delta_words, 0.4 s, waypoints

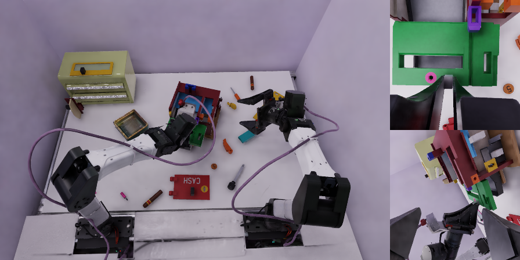R 186 735 516, -60 49 63, 19 86 -47, 87. L -34 829 464, 19 68 71, 96 0 -26, 12. Camera 958, 1 86 51, 100 -1 0

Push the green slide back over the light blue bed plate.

R right 0 tipaway 0 close 1 L up 10 away 3 tipaway 2 ccw 1 close 12
